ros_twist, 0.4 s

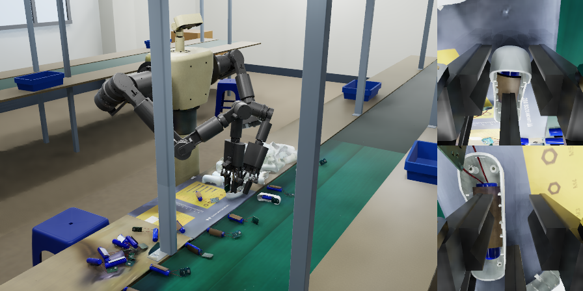R 329 -98 40, -1 -14 -99, -97 23 -2, 26. L 359 -52 25, -9 -49 -87, 98 -17 0, 28. Camera 1247 -1539 854, -53 78 -34, 83 56 0

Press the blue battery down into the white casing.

right_twist: {linear: {x: 0.003, y: -0.001, z: 0.013}, angular: {x: 0.09, y: -0.03, z: 0.00}}
right_gripper: {position: 0.026}
left_twist: {linear: {x: 0.000, y: 0.000, z: 0.000}, angular: {x: 0.00, y: 0.00, z: 0.00}}
left_gripper: {position: 0.020}
